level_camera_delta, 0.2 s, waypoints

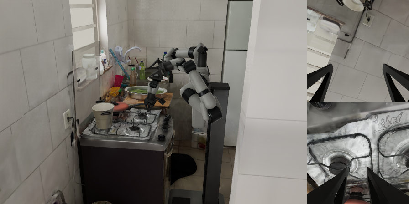R -31 736 1855, -14 99 7, -34 1 -94, 34. L -14 380 1549, -91 37 17, -2 38 -93, 89. Camera 832, 0 34 94, 100 0 0

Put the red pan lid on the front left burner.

R477492507503503502502 L500500500500500500501
